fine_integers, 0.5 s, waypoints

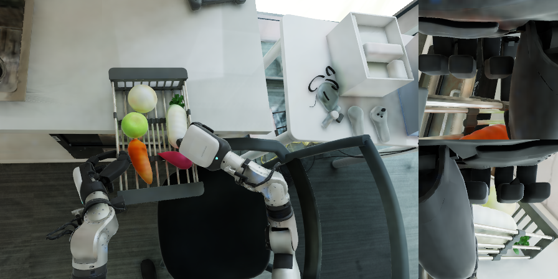R 482 -99 68, 55 -12 -83, -42 -90 -15, 5, tips -7 -97 191, -11 -120 199, 2 -82 117, 27 -85 124, 49 -87 125. L 500 100 64, 70 -64 -33, -38 -72 59, 9, tips -29 -91 198, -31 -112 204, -24 -74 121, -47 -79 116, -69 -87 112. Camera 343 112 845, 15 -31 -94, -30 -92 26
48242,-9875,6777,-29025,7085,-9199,465,-718,-9653,19105,-1064,-12033,19857,198,-8165,11714,2712,-8540,12354,4858,-8702,12517,50042,9953,6378,20853,-738,11255,944,-2939,-9065,19823,-3103,-11225,20442,-2412,-7400,12122,-4735,-7913,11584,-6900,-8703,11250

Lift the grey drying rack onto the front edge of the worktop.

48423,-9501,6261,-28773,6768,-9221,0,-721,-9636,19113,-1066,-12011,19845,198,-8165,11714,2712,-8540,12353,4858,-8702,12517,50569,10223,5922,20785,-467,11512,0,-2894,-9054,19845,-3104,-11238,20449,-2411,-7400,12122,-4735,-7913,11584,-6900,-8703,11249
